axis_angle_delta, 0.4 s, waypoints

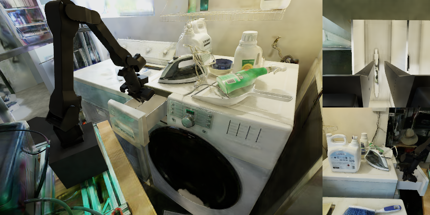R 318 181 -54, 24 12 -96, 41 -91 -1, 19. Camera 97 -487 358, 37 75 -55, 87 -49 -7

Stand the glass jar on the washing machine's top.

position: -0.1 0.1 3.4; rotation: -0.52 -0.85 0.05 0.5; gripper: 4.2
